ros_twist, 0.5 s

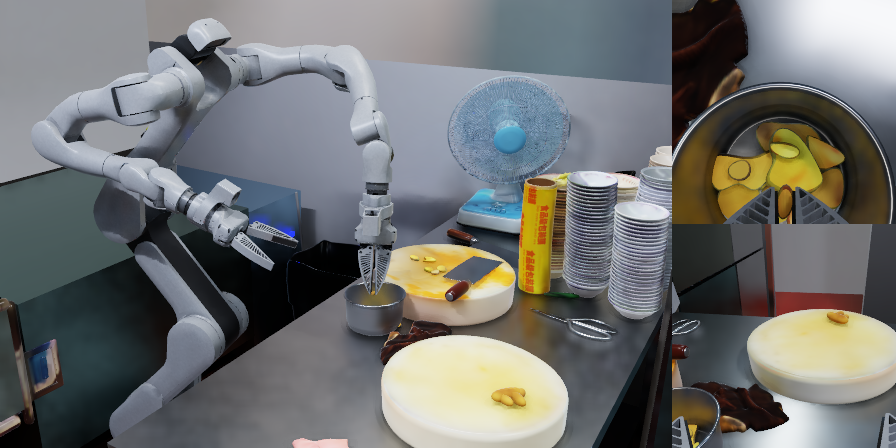R 335 -255 238, 93 1 -38, 0 -100 -3, 119. L 502 -75 99, 5 -19 -98, -99 -16 -1, 9. Camera 992 -1659 875, -33 88 -34, 94 35 0

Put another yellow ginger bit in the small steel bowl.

right_twist: {linear: {x: 0.000, y: 0.000, z: 0.000}, angular: {x: 0.00, y: 0.00, z: 0.00}}
right_gripper: {position: 0.119}
left_twist: {linear: {x: -0.007, y: -0.009, z: -0.076}, angular: {x: -0.01, y: 0.01, z: 0.00}}
left_gripper: {position: 0.022}
